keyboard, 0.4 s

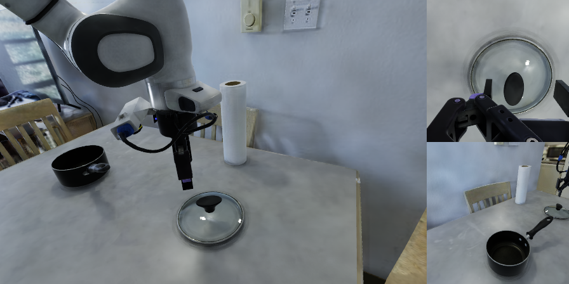R -82 284 381, -1 100 1, -17 -1 99, 71. Camera 428, -3 47 88, 100 7 0

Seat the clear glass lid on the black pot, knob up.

> d16 f21 w1 e1 x6
